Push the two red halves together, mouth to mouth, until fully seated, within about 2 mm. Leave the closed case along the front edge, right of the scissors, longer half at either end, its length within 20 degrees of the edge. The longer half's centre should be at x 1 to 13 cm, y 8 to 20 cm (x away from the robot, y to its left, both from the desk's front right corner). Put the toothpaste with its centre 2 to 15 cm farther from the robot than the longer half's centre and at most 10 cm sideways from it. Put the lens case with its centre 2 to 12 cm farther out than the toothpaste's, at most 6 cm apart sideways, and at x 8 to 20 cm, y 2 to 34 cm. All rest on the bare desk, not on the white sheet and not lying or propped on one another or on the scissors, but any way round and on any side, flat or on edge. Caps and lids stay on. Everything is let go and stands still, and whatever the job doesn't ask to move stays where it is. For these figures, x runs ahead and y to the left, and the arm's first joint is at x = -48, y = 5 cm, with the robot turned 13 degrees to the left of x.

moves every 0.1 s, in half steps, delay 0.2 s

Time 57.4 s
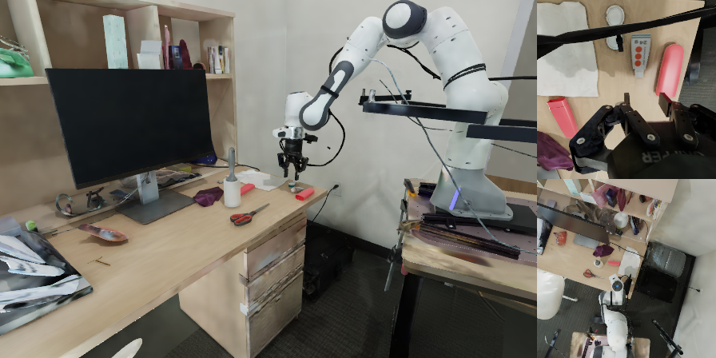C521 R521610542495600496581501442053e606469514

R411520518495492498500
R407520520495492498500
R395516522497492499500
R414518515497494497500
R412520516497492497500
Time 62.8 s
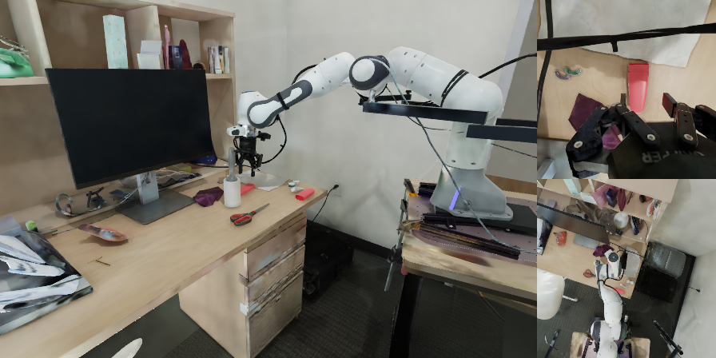C521 R473611552495600496589503454061e583508513

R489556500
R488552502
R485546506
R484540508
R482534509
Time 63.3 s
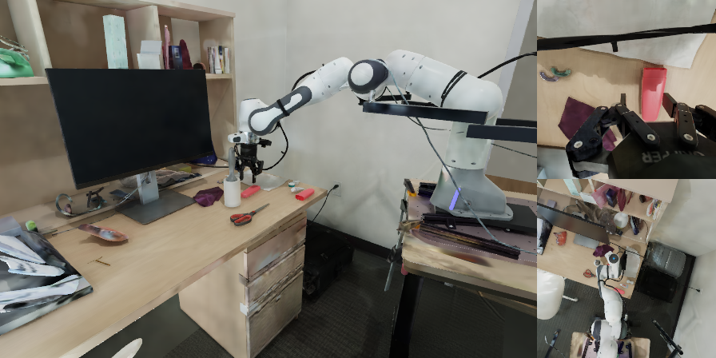C521 R475619550495600494589502454061e582511514

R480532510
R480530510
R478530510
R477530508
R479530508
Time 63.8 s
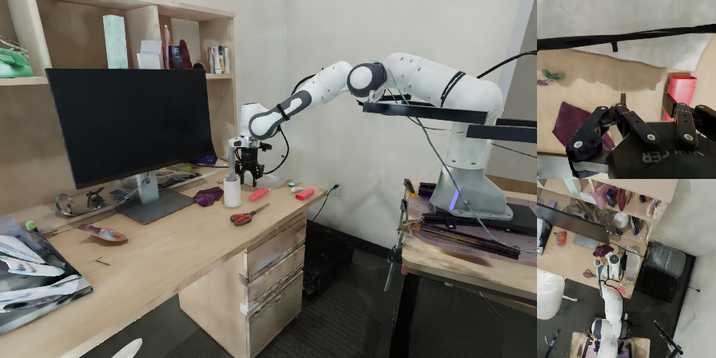C521 R475623550495600494589502454061e582513514

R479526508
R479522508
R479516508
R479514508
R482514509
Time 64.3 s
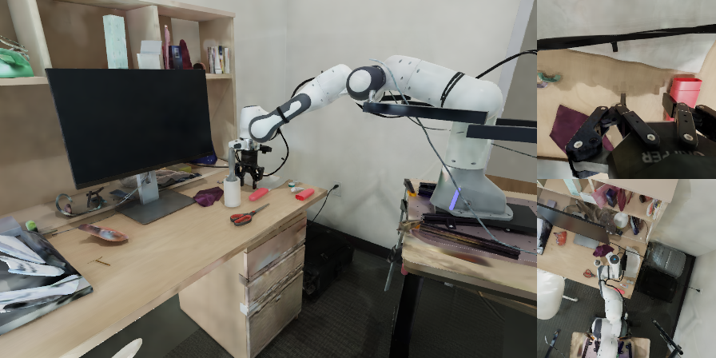C521 R475625550495600493589502454061e582516514

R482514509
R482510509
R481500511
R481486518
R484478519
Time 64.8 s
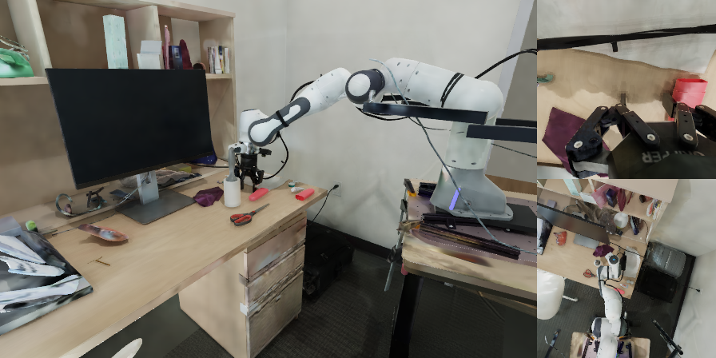C521 R475628549496600494589501455061e581518513

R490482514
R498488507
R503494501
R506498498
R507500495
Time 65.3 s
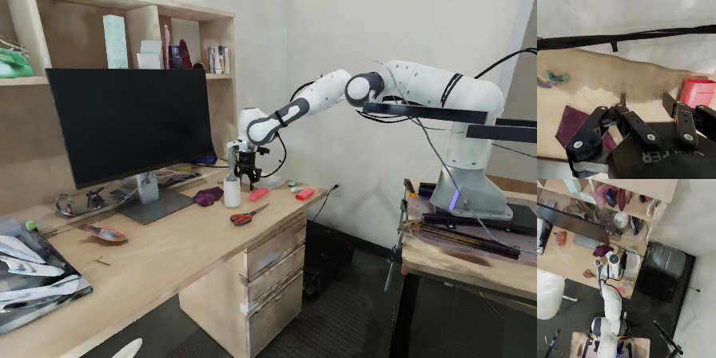C521 R471627552493600496589505454061e581521512

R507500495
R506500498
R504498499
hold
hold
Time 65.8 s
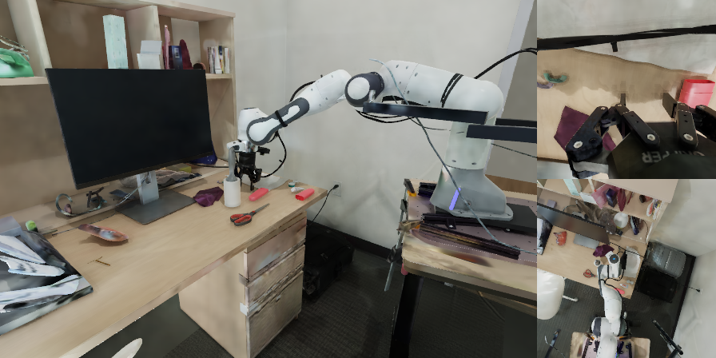C521 R472627551493600495589504454061e581521512

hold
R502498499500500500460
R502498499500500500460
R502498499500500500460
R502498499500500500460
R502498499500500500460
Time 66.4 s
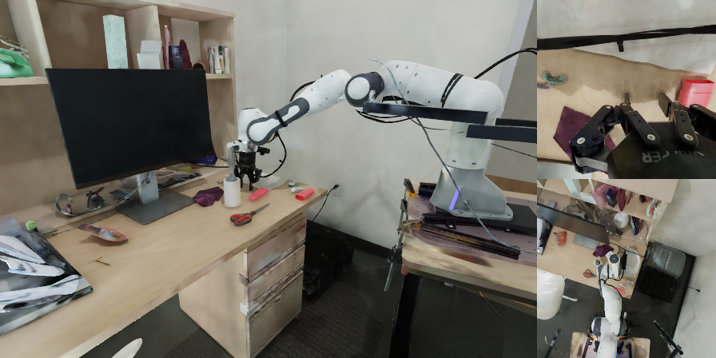C521 R472627551493600495589504454045e581521512

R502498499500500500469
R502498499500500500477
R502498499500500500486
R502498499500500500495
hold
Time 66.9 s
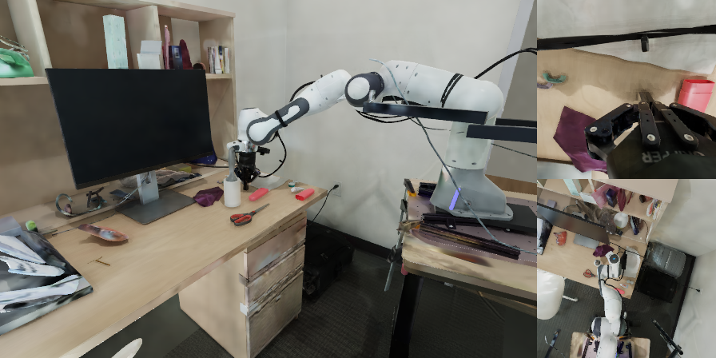C521 R472627551493600495589504454005e581521512

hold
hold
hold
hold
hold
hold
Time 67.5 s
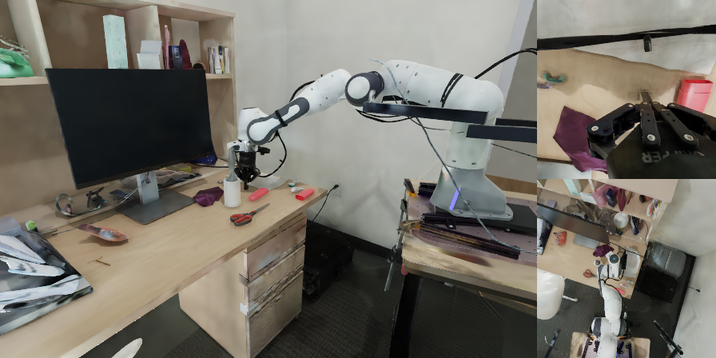C521 R472627551494600495589503454000e581520512

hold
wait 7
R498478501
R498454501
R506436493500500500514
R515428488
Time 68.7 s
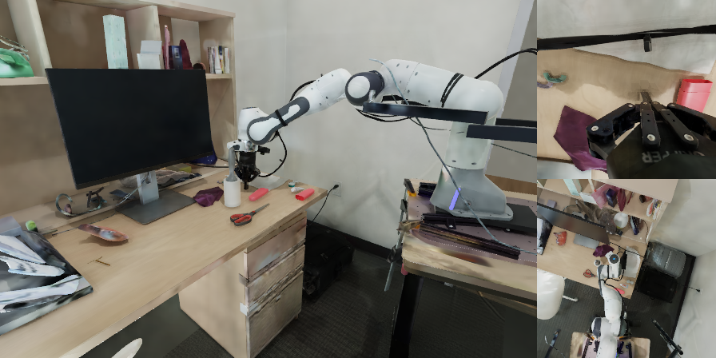C521 R472626551493600495589504454000e581519512

R531438476499502496517
R543454467498502494508
R555472458498502494520
R562482454498504494516
R553490463498504494514
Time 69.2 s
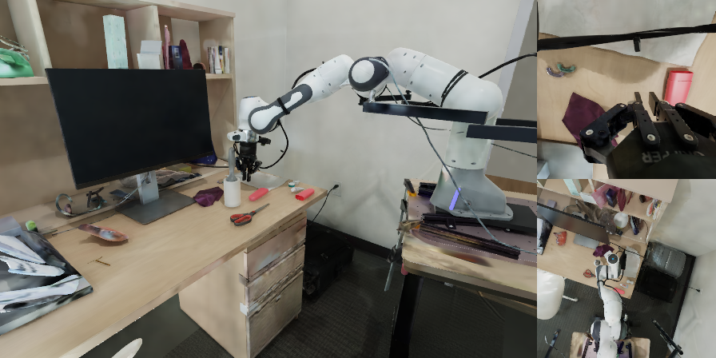C521 R474615549493600495589504456019e583507513

R550490467499504496521
R543488471499504496515
R537488473499504498514
R531488476499504498505
R526488478497504499511
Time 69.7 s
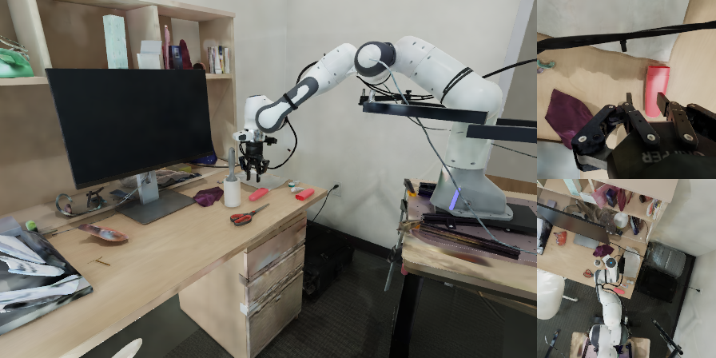C521 R482614544496600495590501456047e586496513

R521488482497504499511
R518490485498504501510
R516490486
R515490484
R512492487
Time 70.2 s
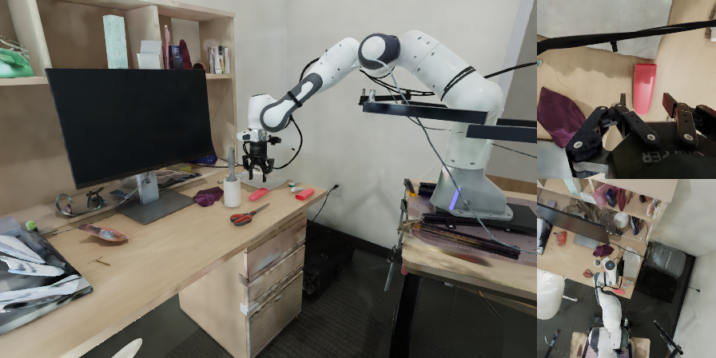C521 R486613540497600494590500456061e588491513

R505492492
R500492496
R497494497
R495494498
R495494498
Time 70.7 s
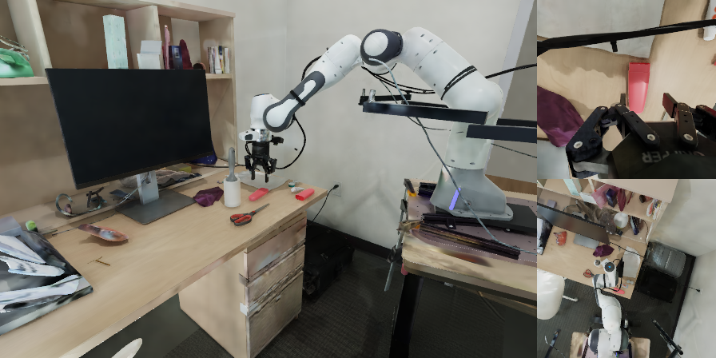C521 R488612539497600494590500456061e589488513

R496496500
R497496499
hold
hold
hold
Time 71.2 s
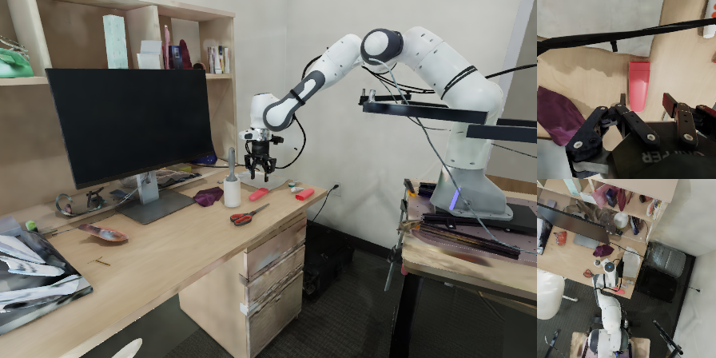C521 R488612539496600494589500454061e589488513

hold
R500522500
R500542500499500498500
R498542501
R495554504
R492556507
R490552508
R487548511
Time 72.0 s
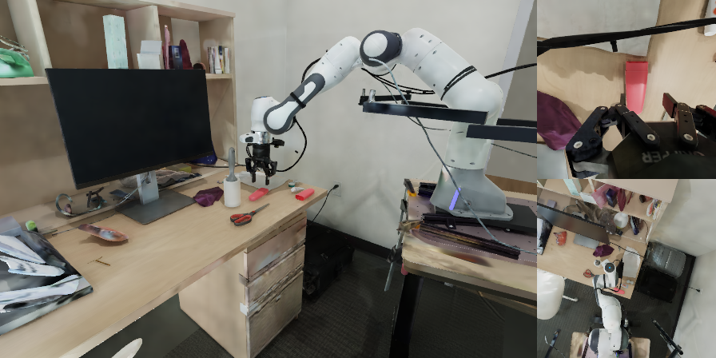C521 R489616537497600492589499454061e589489513

R485542512
R483536513
R481534513
R480534514
R480534514
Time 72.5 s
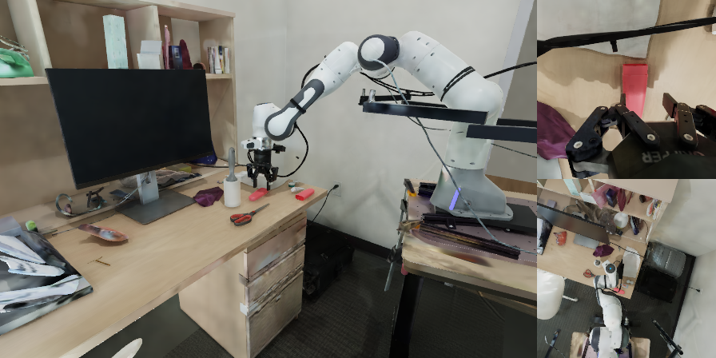C521 R490621537497600491588499453061e588492514

R480534514
R480536514
R480530516506498500500
R480526516506498500500
R480522514506498500500
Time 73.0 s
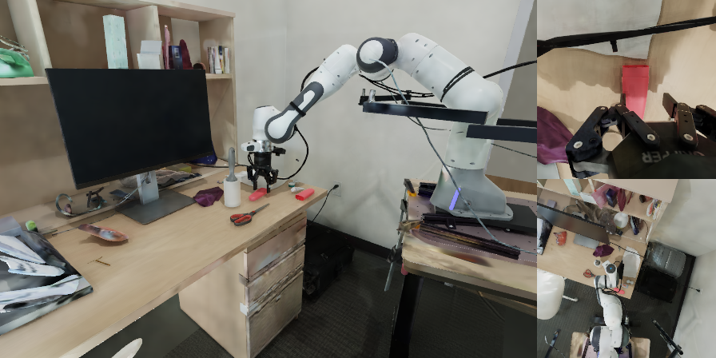C521 R490624537497600491588499453061e588494514

R480518514506498500500
R481518513506498500500
R481516513
R483510513
R490504512
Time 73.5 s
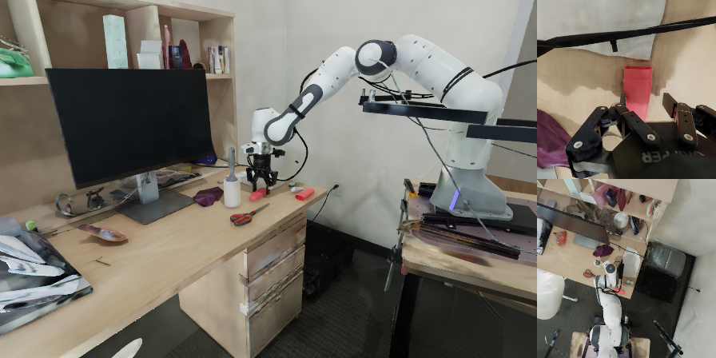C521 R490626537497600492588499453061e587496514

R493498511
R498494507
R503492503
R506494498
R508496497
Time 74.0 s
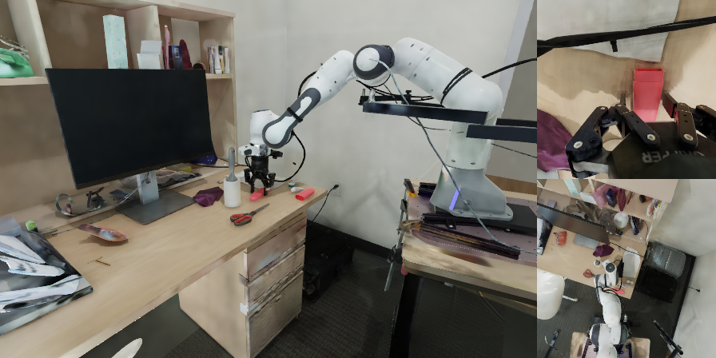C521 R487627539496600494589501454061e585499513

R508496497
R508496497
R508496497
R507496495
R508496497
R505496496
R505496496
R503496497
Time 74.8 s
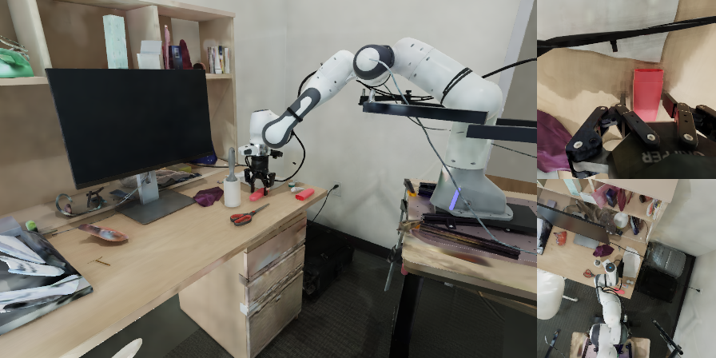C521 R487627539497600494589500454061e585499513

R503494497500500500460
R503496497500500500460
R503496497498500501460
R504498499498500501460
R504500499498500501460
R504500499500500500460
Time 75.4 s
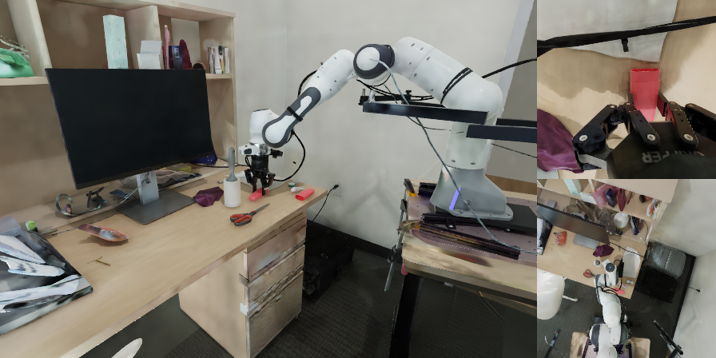C521 R487627539497600494589500454041e585498513

R502500499500500500460
hold
hold
hold
hold
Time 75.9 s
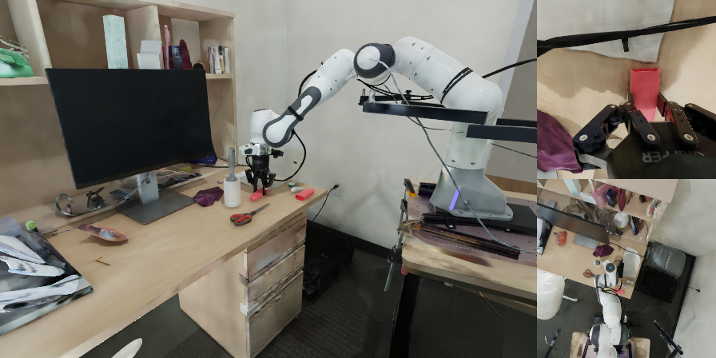C521 R488627538497600494589500454040e586497513

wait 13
R498474501
R498446501
R521428482498504501490
R549418460497508499490
R576436440495510498490
R591458430494512500490
R596478426494514502490
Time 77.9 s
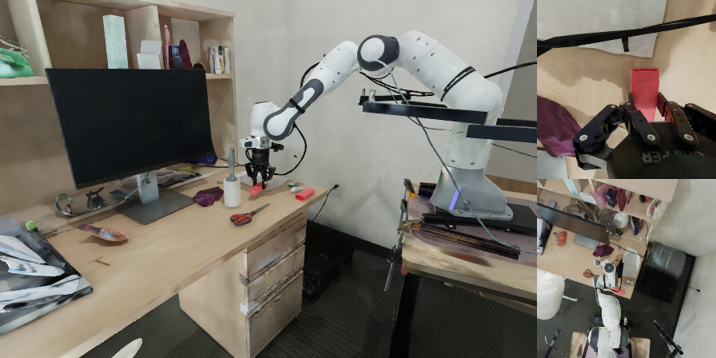C521 R489618537496600495588501452040e588491512

R581490442494512502490
R579492443494514502490
R577488442495514504490
R581486436495516504490
R564486449495512504490
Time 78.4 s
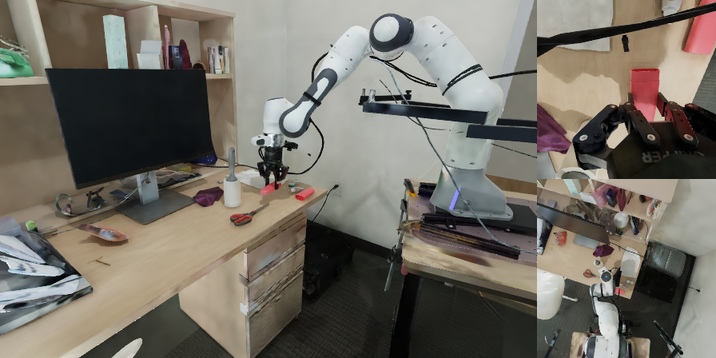C521 R502615526496600493585500447040e594477509

R569490449495514504490
R566494452495514504490
R561498458495514504490
R547512472497510503490
R532522488497506503490
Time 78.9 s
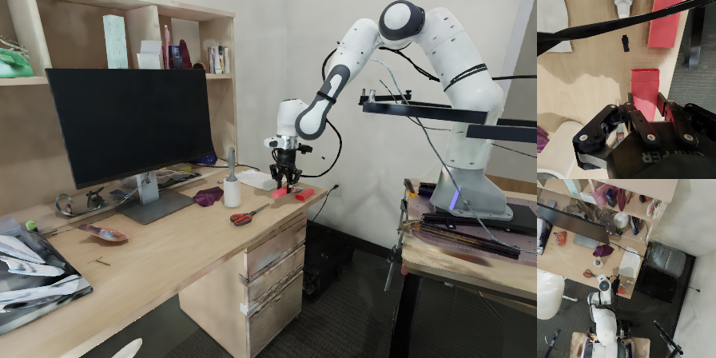C521 R513615518495600492581500441040e599470506

R519528499497504503490
R509526507
R502528510
R497530510
R492530507
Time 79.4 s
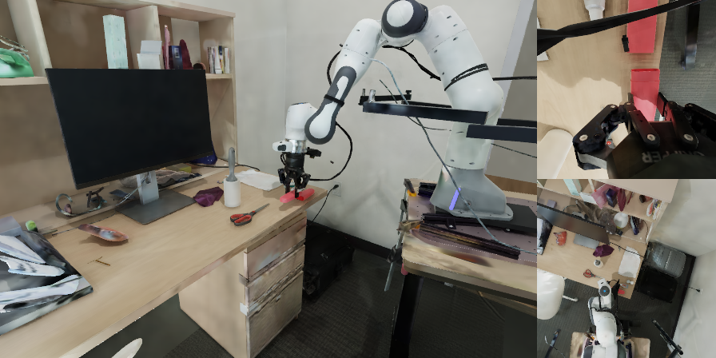C521 R521618514494599491579499439040e600468506

R492530507
R492530507
R491530510
R491530510
R488526509
